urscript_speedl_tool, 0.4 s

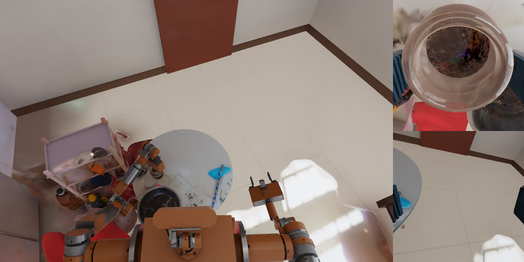R 328 1212 481, -5 35 93, 95 -29 16, 88. L -289 1298 582, 1 100 0, 78 -1 -62, 70. Camera 1470, -2 83 55, 100 2 0

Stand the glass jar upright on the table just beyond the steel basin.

speedl(in_tool([0.000, 0.000, 0.000, 0.00, 0.00, 0.00]), a=5) # right
rq_move(0) # right
speedl(in_tool([0.109, 0.252, 0.103, 0.01, 0.00, -0.02]), a=5) # left
rq_move(73) # left
